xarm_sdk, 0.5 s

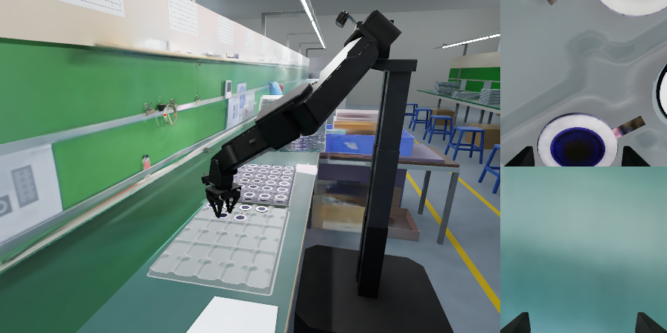R 385 -245 125, 26 5 -96, 18 -98 -1, 57. L 428 416 28, 3 -1 -100, -51 -86 -1, 46. Camera 113 1248 472, 25 -92 -31, -97 -26 0
right.set_servo_cartesian([385.4, -245.1, 124.6, -179.5, -15.3, 10.1])
right.set_gripper_position(483)
left.set_servo_cartesian([427.7, 416.1, 28.1, -179.7, -1.7, -30.4])
left.set_gripper_position(393)

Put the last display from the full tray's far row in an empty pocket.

right.set_servo_cartesian([385.5, -244.8, 124.6, -179.5, -15.3, 10.1])
right.set_gripper_position(482)
left.set_servo_cartesian([425.3, 409.5, 90.3, -179.5, -4.1, -28.9])
